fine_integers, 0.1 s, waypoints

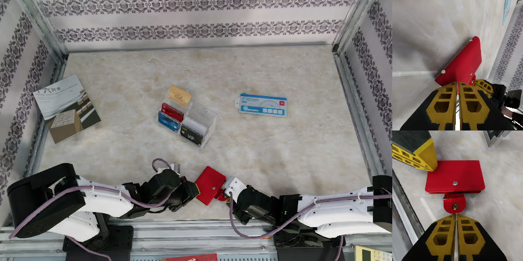R 108 -91 15, 43 54 -72, 79 -61 2, 0. L 131 17 29, 28 -69 -67, 25 -62 75, 0. Camera -159 -12 942, 49 2 -87, -1 -100 -4
10828,-9117,1542,-23842,-11782,-9639,0,13066,1683,2868,22637,4456,1956,0

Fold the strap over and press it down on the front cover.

11539,-7378,3525,-23524,-11747,-9572,0,12921,1775,2664,22840,4440,1774,0
